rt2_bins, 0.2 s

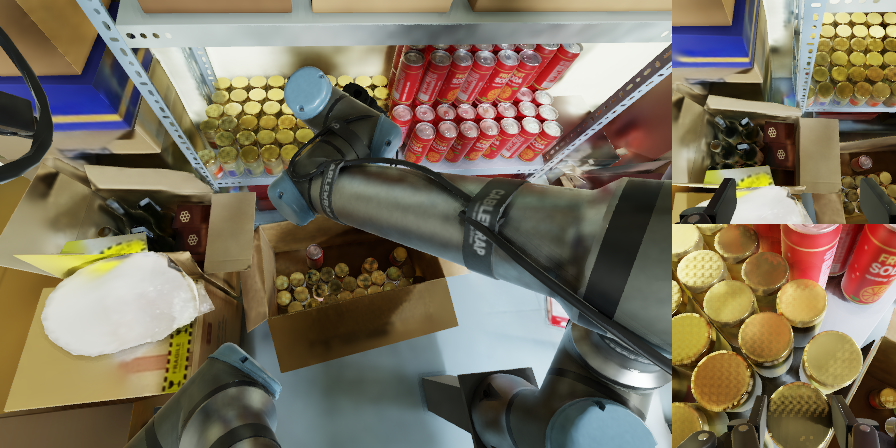R 616 -57 447, 33 -39 -86, -77 -64 0, 50. L 374 367 794, 49 2 -87, 2 -100 -1, 87. Camera 148 58 1026, 41 -8 -91, -9 -100 4

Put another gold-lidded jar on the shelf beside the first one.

0 129 128 126 128 128 128 168 128 128 128 128 128 128 1
